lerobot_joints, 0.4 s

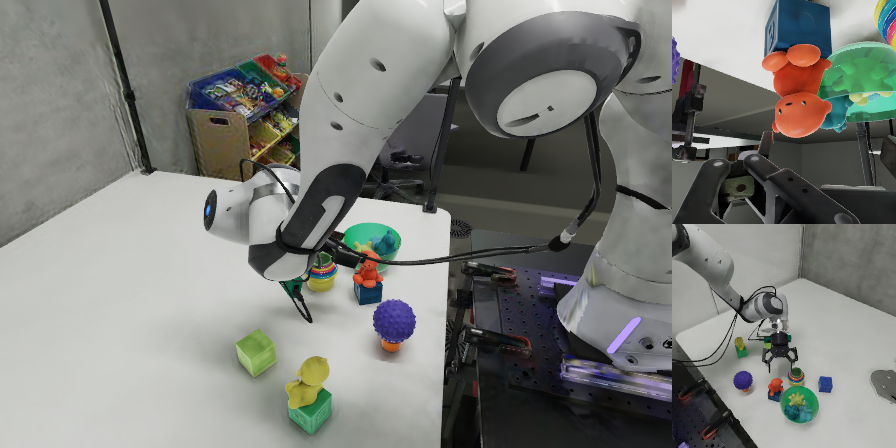R joints 37 56 -36 -103 -7 107 142, 461 -114 139, -57 -61 -55, 72 -69 1, 87. Camera 326 550 640, 21 -81 -54, -97 -26 0
{"j1.pos": 36.8, "j2.pos": 55.8, "j3.pos": -36.0, "j4.pos": -102.7, "j5.pos": -7.5, "j6.pos": 106.6, "j7.pos": 141.9, "grip.pos": 99}

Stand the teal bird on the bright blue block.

{"j1.pos": 27.6, "j2.pos": 40.5, "j3.pos": -37.3, "j4.pos": -116.1, "j5.pos": 0.3, "j6.pos": 118.4, "j7.pos": 132.8, "grip.pos": 100}
